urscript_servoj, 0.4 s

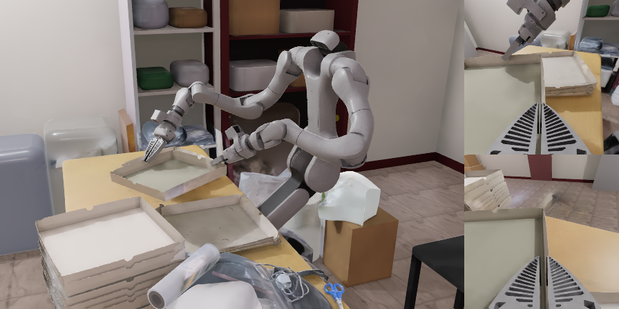R joints -64 -26 1 -97 -4 -63 50, 678 -260 190, 64 39 -66, 46 -88 -8, 11. L joints 68 51 44 -136 -45 45 -2, 432 -97 197, 40 -73 -55, -89 -45 -5, 4. Camera 1007 1685 919, -33 -88 -34, -94 35 0
servoj([-1.1249, -0.4598, 0.0207, -1.6858, -0.0678, -1.0961, 0.8771]) # right
rq_move(231) # right
servoj([1.1848, 0.8939, 0.7637, -2.3695, -0.7829, 0.7915, -0.0395]) # left
rq_move(248) # left

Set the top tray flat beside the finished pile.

servoj([-1.1299, -0.4566, 0.0220, -1.6825, -0.0688, -1.0882, 0.8746]) # right
rq_move(255) # right
rq_move(255) # left
